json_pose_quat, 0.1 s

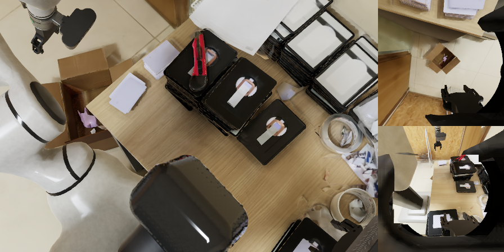R 256 -191 203, -2 47 -88, 100 5 0, 61. L 146 611 59, -8 30 -95, -96 -27 0, 61. Camera 40 -37 1011, 21 22 -95, 73 -69 0
{"right": {"position": [0.256, -0.191, 0.203], "rotation": [0.174, -0.670, -0.702, -0.166], "gripper": 0.061}, "left": {"position": [0.146, 0.611, 0.059], "rotation": [0.095, -0.788, 0.595, 0.124], "gripper": 0.061}}

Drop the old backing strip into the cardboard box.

{"right": {"gripper": 0.062}, "left": {"position": [0.144, 0.611, 0.060], "rotation": [0.095, -0.788, 0.595, 0.127], "gripper": 0.062}}
